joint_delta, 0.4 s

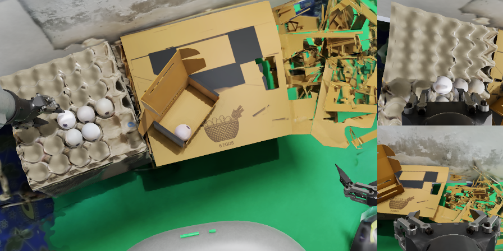R joints -111 78 72 136 15 -36 -41, 298 -336 381, 78 21 -60, 25 -97 -1, 97. L joints -17 -28 75 -80 -151 42 -33, 499 308 257, 11 -31 -95, 35 -88 32, 47. Camera 153 32 1382, 25 -3 -97, -12 -99 0

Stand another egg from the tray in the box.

L502474538514551491561499
